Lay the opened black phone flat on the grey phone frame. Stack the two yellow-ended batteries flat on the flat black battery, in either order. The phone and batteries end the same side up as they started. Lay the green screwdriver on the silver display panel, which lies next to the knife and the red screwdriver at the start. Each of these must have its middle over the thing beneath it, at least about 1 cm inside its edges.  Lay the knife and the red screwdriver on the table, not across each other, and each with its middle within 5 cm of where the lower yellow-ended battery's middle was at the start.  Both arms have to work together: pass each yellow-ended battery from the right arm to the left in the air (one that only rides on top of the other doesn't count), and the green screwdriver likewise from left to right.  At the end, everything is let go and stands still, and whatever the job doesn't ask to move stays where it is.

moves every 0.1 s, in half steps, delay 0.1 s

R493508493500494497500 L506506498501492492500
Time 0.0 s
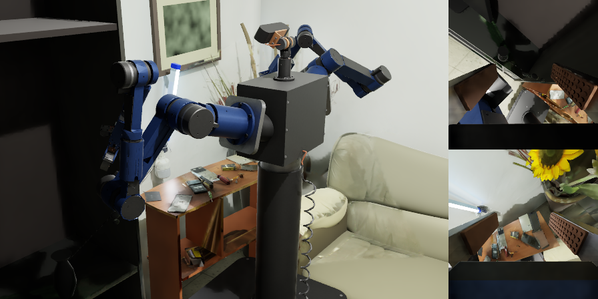C520 R545630798453583531587537531075 L413630576455584531507469595075

R486518488501490494500 L511512495503484483500
R476534480502478489500 L534530495506466464500
R466548473502468486500 L552542497509450447500
R462558468503464483500 L566548502505440439500
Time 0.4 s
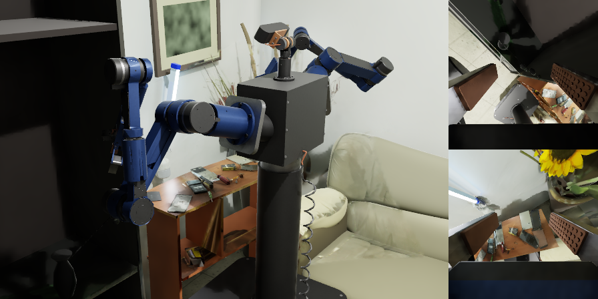C520 R538636793454585524582531547075 L419635577470591528475465590075

R461560467503462480500 L568548512503430436500
R461560467502460479500 L576552524499428437500
R460562465504458478500 L580552539495426442500
R457560464505456479500 L578552560494424447500
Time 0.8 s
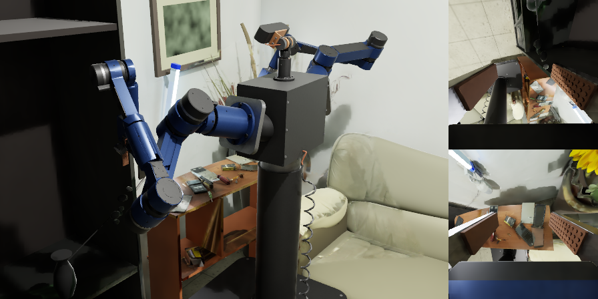C520 R528648785460591512567519572075 L435645585500597524419486557075

R459562463505454479500 L577554573495422449500
R459560463504454478500 L573558580495422452500
R457558462504454478500 L564558589496422454500
R453558462505456479500 L560560593497422455500
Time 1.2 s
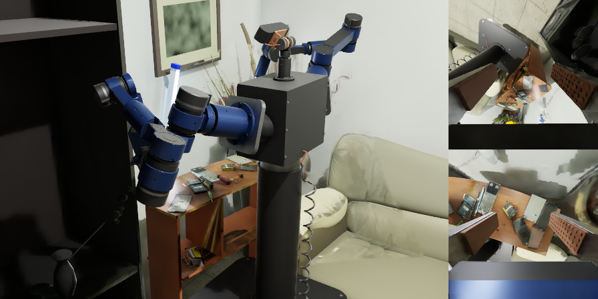C520 R518661778472596503539509592075 L450656605520593530402521499075

R453560462505456479500 L556560595499422454500
R456558460505454479500 L545556600500422453500
R456556463505456479500 L540558599501422450500
R457558464504458482500 L537556602504426448500
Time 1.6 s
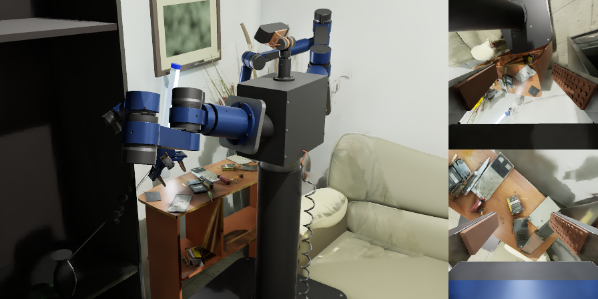C520 R508674770487599499506502600075 L459667629528583548434553446075

R455558466503460483500 L533556600502426444500
R462562468502468486500 L531554601502428442500
R470564475503476490500 L532552603505430439500
R483568483503484493500 L532554598507430438500
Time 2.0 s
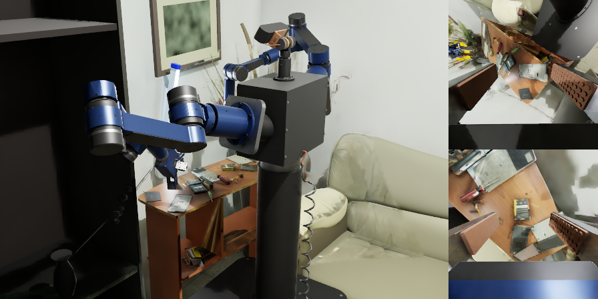C520 R500687763498600499480501598075 L463677653527568568502570429075

R489566488501490494500 L530550599507432438500
R496558495 L528550590507432438500
R500552500 L524546591509430441500
R500534503 L529546585511430440500
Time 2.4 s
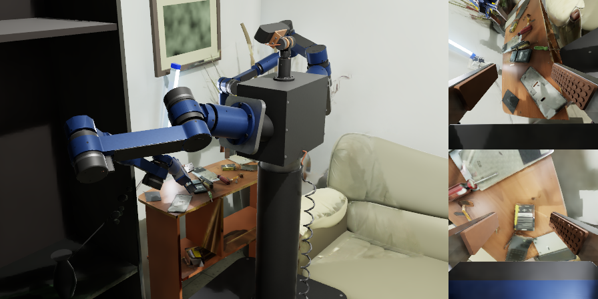C520 R498701762500600499475501597075 L465687674511553584567558454075

R502520503 L532542585512428442500
R501508504 L533542580512428442500
R501500504 L536540577512426442500
R499496506 L534532564510436453500
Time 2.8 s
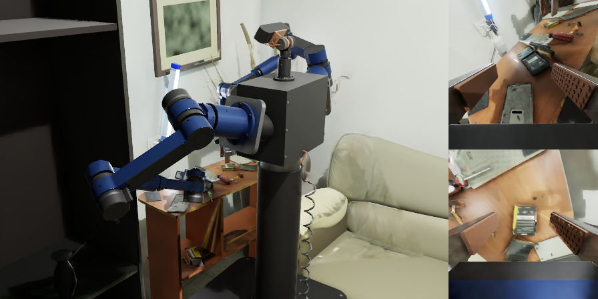C520 R499704761501600499475502597075 L468697691482546587597521509075

R499496506 L533524553510448463500
R501498504 L527512534508466474500
R500498503 L521504519504480485500
L510504507501490494500
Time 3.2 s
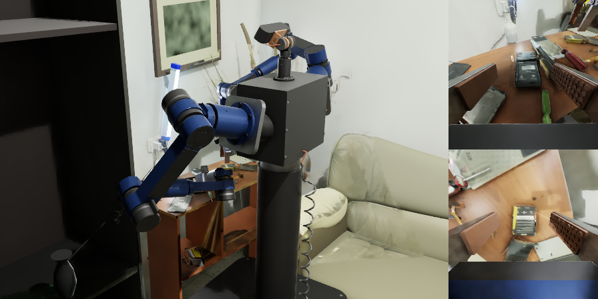C520 R498704762501600499475501597075 L472701698467547581593500538075

L508500504
hold
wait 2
R502510503501502502488 L498510504500502500491
R505520506501504502488 L494518509500504500491
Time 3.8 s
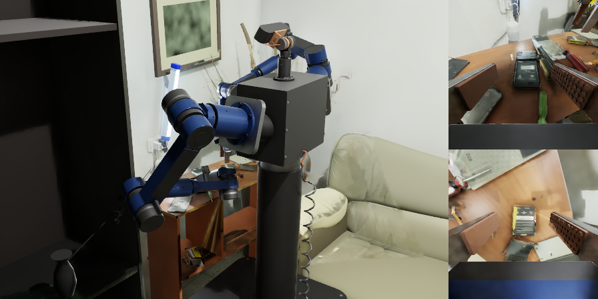C520 R498704762500600500476500597072 L473701699467547582593500538074

R506526505500502500492 L493524510500504500493
R504526502 L494528512
R503520498 L499524506
R502516499 L503518500
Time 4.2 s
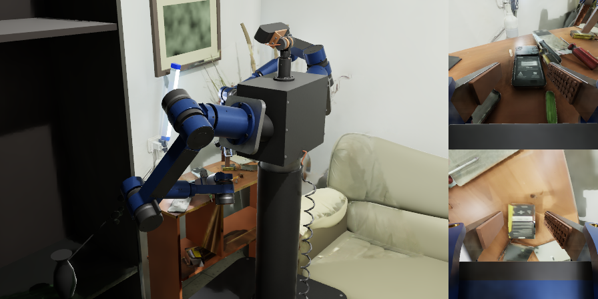C520 R499709763500600500477500597062 L471706701468547582593500536066

R501508502500500500460 L506510501
R501502502500500500460 L506504501
R500500500500500500460 L504504499
R500500500500500500460 L503508500500502497500
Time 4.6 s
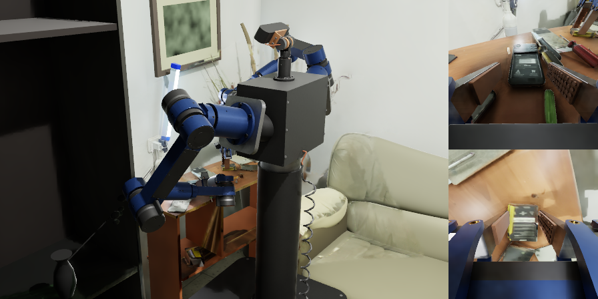C520 R499710763500600500477500597045 L472708701468547582593500536066

R500500500500500500460 L501510502
R500500500500500500460 L497510500
L500506500500500500460
L502502499500498500460
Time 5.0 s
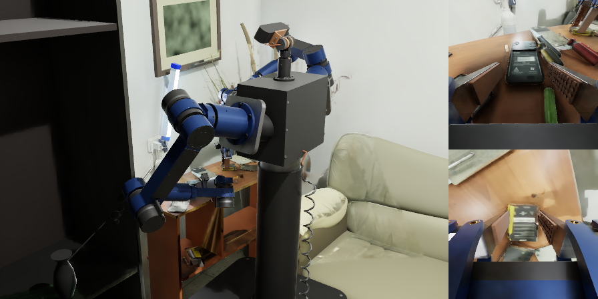C520 R499710763500600500477500597045 L472709702469547583594499535058

L502500499500500500460
L502500499500500500460
L500500500500500500460
hold
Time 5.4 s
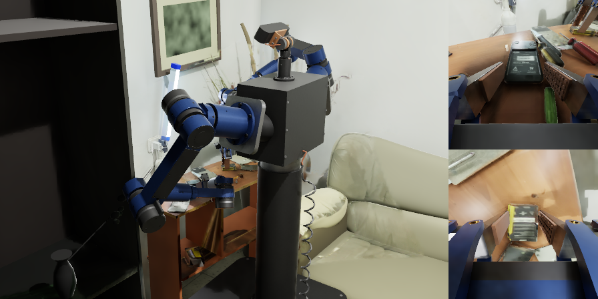C520 R499710763500600500477500597045 L472709702469547583593499536058

hold
R500486500 L497484500
R501470502 L493468497500500503490
R494456495500506500490 L489470478500508503490
R486448488500512500490 L485480459500514500490
R470466472500526500490 L464492427500524500490
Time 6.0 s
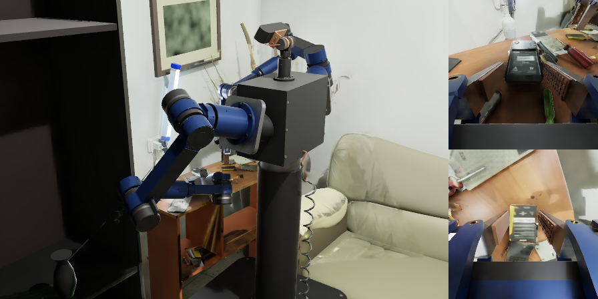C520 R498702762500600499481500598045 L471704697473547584595499531058

R455486458500538500490 L453500401500534500490
R441496442500552500490 L434506385498536504490
R429498433500564500490 L430506380498538504490
R425498424500568500490 L437506393498534504490
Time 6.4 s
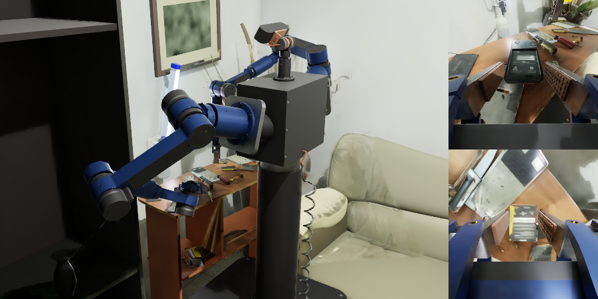C520 R486700751500600500523500597045 L462703675500546589600496502058

R424498422500572500490 L439510406497528510490
R426498425500568500490 L459512443499518508490
R428500424500566500490 L480518475499510506490
R440500437500556500490 L494516492
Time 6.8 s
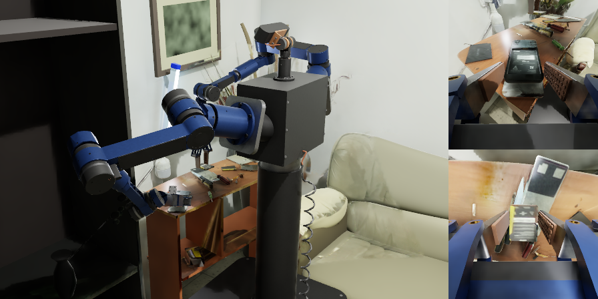C520 R470699736500600500572500570045 L455705662511547587599499488058

R450500448500544500490 L502516499
R466500460500528500490 L504510499502500499514
R480500475500518500490 L502502499502500499511
R487500485500512500490 L500500500500500500510
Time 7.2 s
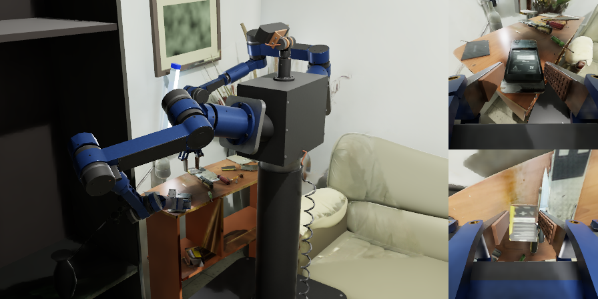C520 R462699727500600500587500550045 L454707662511547588599499488065

R491500491500506500490
R496500495
hold
hold
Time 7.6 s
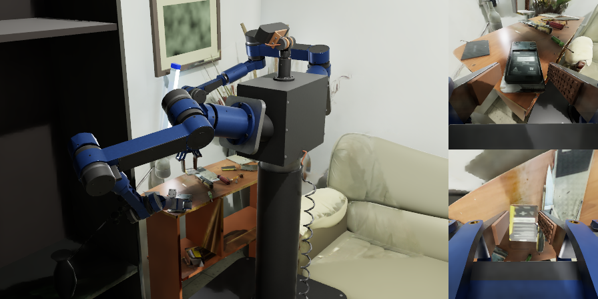C520 R460699726500600500588500547045 L454707662511547588599499488067

hold
L499484498
L498470497
L501464509498494501500
L504460522500490500500
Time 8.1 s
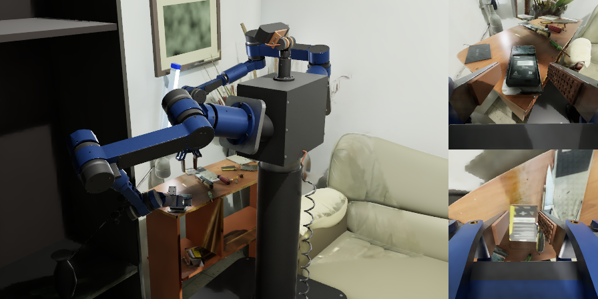C520 R460699726500600500588500547045 L454702662509547588599501489067

L515476551500480497500
L521494581499472498500
L534498601501466494500
L534494616502464496500
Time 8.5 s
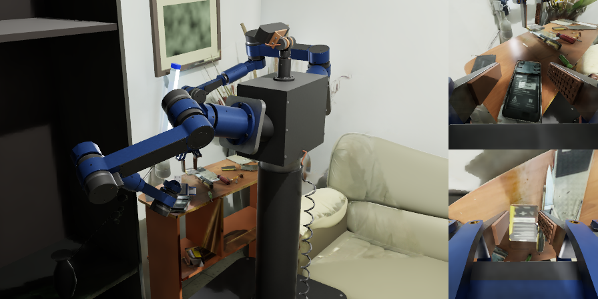C520 R460699726500600500588500547045 L456699678491547588600502509067

L538494618500462497500
L545490620502464496500
L545490610502468496500
L539490598502472499500
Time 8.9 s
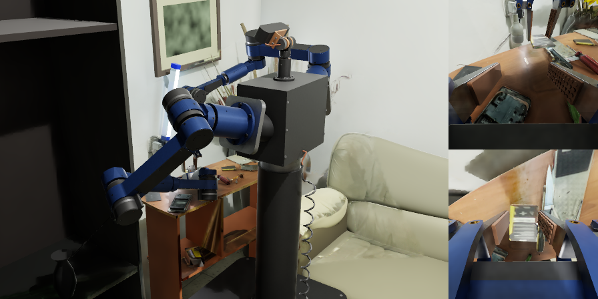C520 R460699726500600500588500547045 L462698702467547582593501537067

L528492569502482499500
L520492545502488499500
L512496526502492499500
L507496517
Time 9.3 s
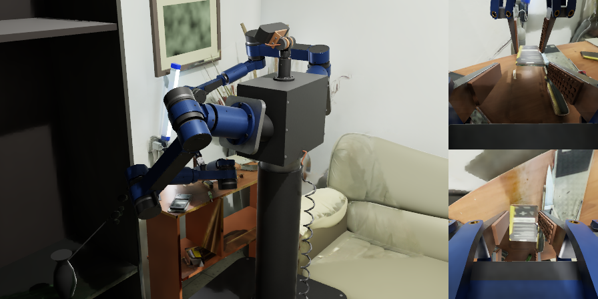C520 R460699726500600500588500547045 L466697713458546578588500547067

L503500508
hold
hold
hold
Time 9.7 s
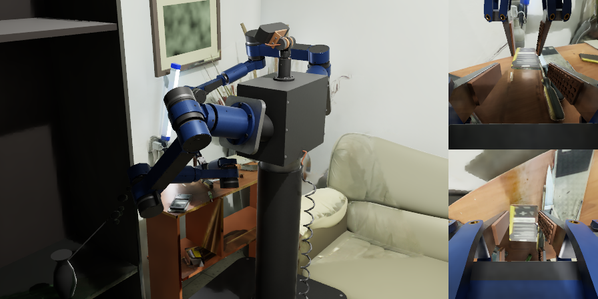C520 R460699726500600500588500547045 L466697714458546578588500548067

L497500512
L496502525
L491500531
L487500534
L489500525
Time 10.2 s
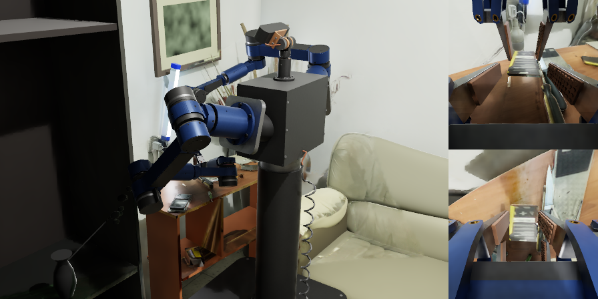C520 R460699726500600500588500547045 L464698720458546578588500548067

L492498516
L496498508501502502460
L498498501501502502460
L497500500500500500460
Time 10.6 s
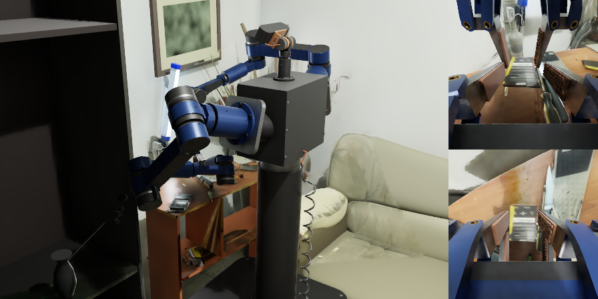C520 R461699727500600500588500547045 L463697722458545579588500547048

L500502500499500498460
L500500500500500500460
L500500500502500499460
hold
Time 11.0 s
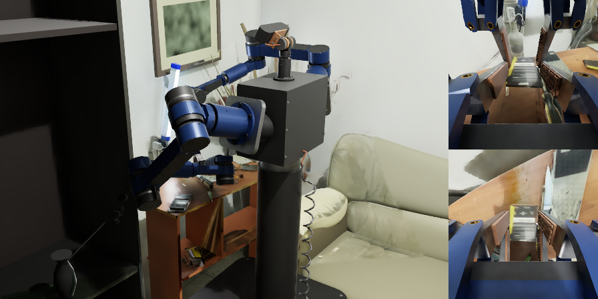C520 R461699727500600500588500547045 L463697722458545579588500547048

hold
hold
R500500500500500500519
R502500499500500500519
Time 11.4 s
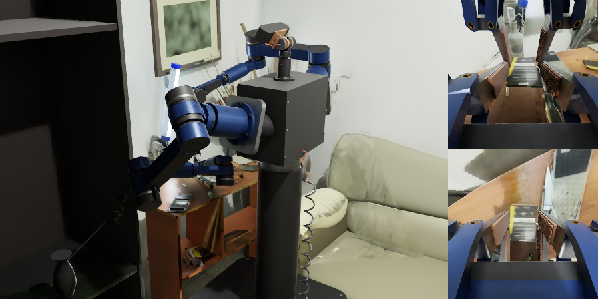C520 R461699727500600500588500547045 L463697722458545579588500547048

R497486510501500502517 L503504488
R491474521501500502505 L507506475500500503490
R504484526500488500496 L493508466498502501490
R522498526500478500500 L479510461498504501490
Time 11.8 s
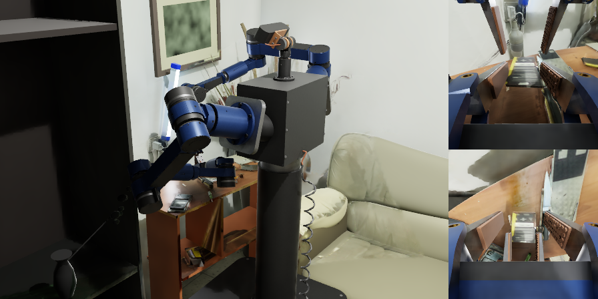C520 R460696729499600500586500550061 L463698718459546579588499547048

R547508540500460500500 L447510447498506501490
R561512554500446500500 L424512436500510500490
R576514568500434500500 L403514427498510501490
R586516574500424500500 L398514423498510501490
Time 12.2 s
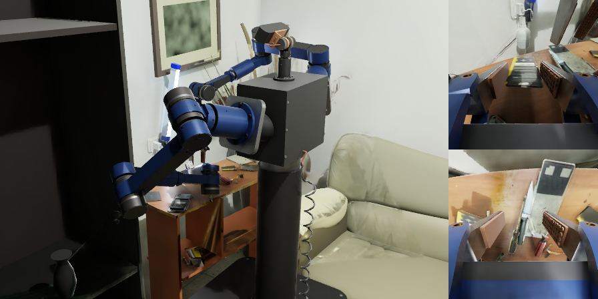C520 R473698739499600500558501581058 L450700706465546582592499540048

R591518578502422499500 L396514425500508503490
R590518580502422499500 L398514423498508504490
R581516567500434500500 L414516436498508504490
R570514556500446500500 L432518450498506504490
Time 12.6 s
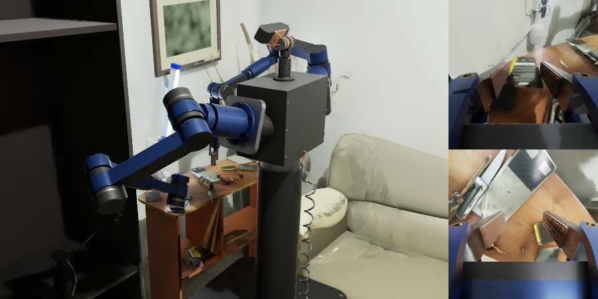C520 R491702754499600500503501600058 L431703691471545584594499533048

R548510542502462499500 L457524472
R533506528502476499500 L487526492500502500490
R520504518500484500500 L502522499
R511502509499492498500 L499516498
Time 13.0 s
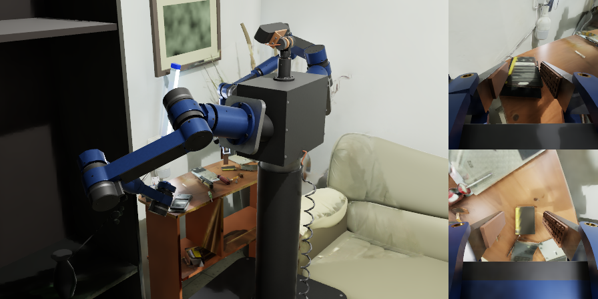C520 R499704761500600500480500598058 L427708688472546585595499532048

R505500504 L500508500498500501514
L500500500500500503512
L500498500501500502511
hold
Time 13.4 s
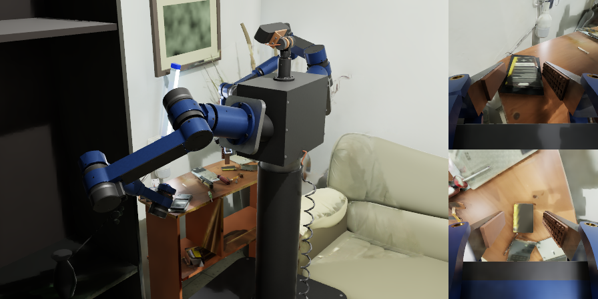C520 R499704761500600499479500598058 L427709687472546584595500532058

hold
hold
R498514501 L499482498
R497528500 L498464497
R500530500 L516460508500498500500
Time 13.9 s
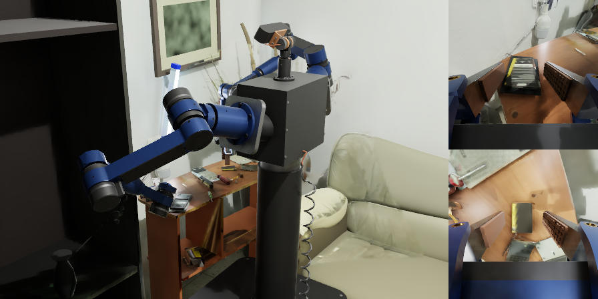C520 R499706762500600500479500598058 L427705687472546584595500531058

R502528499 L537460520500496500500
R500522500 L565474542502492499500
R500518500 L586488561502490499500
R500508500500500500460 L608490575500490497500
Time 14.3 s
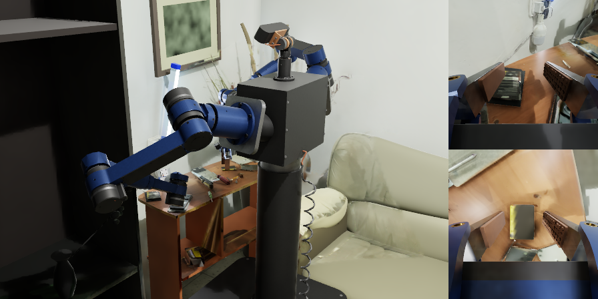C520 R499711762500600500479500598058 L438700695466545582593501537058

R500502500500500500460 L613488578500488497500
R500500500500500500460 L611486575500490497500
R502500499500500500460 L598486567502490499500
R499500498500500500460 L578490553502494499500
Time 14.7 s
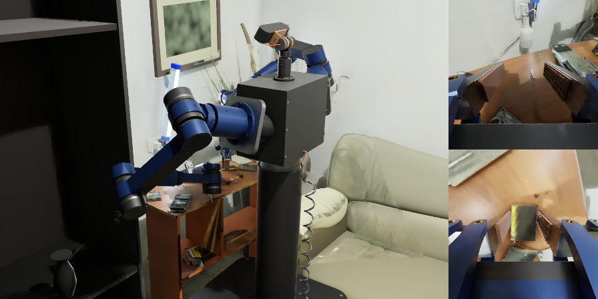C520 R499712762500600500479500598040 L459698710459546579589500546058

R500500500500500500460 L553494536502498499500
L530496521
L517496510500498500500
L508498504
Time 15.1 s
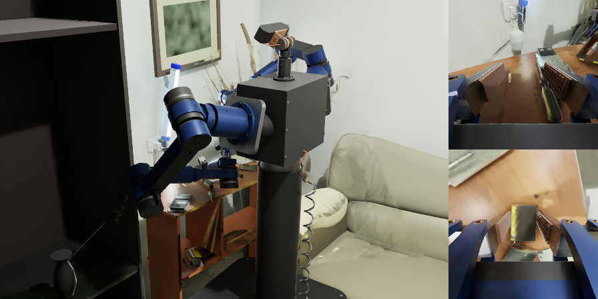C520 R499712762500600500478500598040 L466697715457546578588500548058

hold
hold
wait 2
R500482500
R501462502
